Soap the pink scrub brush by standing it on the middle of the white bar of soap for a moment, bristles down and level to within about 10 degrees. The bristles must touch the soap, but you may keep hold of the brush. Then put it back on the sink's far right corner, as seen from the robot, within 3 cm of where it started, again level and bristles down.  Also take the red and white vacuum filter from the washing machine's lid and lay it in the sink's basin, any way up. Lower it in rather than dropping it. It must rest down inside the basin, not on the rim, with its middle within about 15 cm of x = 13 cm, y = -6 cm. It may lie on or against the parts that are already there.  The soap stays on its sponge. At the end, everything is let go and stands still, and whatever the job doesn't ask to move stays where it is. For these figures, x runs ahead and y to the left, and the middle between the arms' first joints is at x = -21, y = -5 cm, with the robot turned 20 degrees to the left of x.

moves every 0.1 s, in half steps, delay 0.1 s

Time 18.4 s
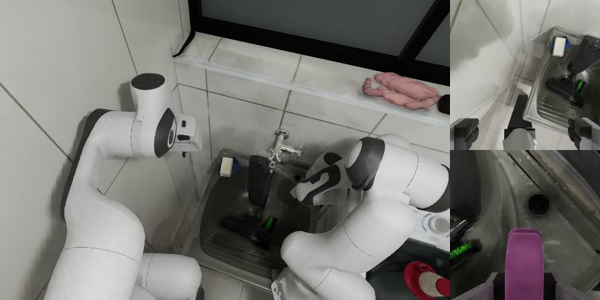C556 R598767375496600507588501548026e598621318 L463665357499600500600501501079e456618237

R499512508
R502510504
R502512502
R502512504
R504506504
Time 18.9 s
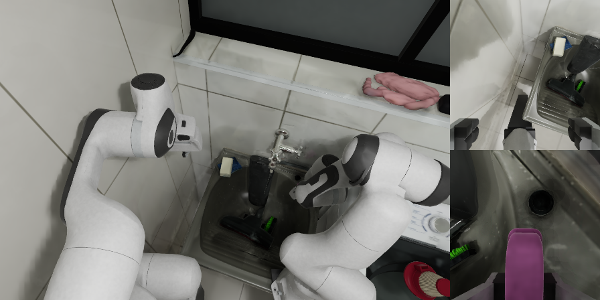C556 R598771376496600507588500548026e598623321 L463665357499600500600501501079e456618237

R502502504500500500531
R502502502500500500531
R502502502500500500530
R504498502500500500509
R504496502
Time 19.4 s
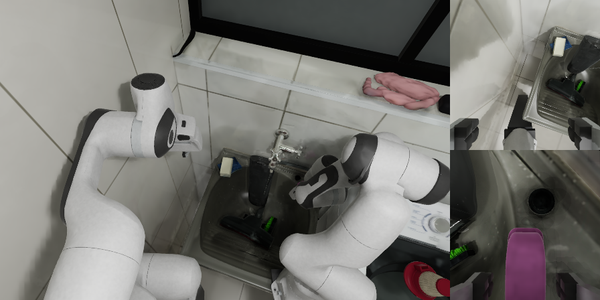C556 R598771376496600507588500548055e598624322 L463665357499600500600501501079e456618237

R502498502
hold
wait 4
R500492498
R502484496
R509446487
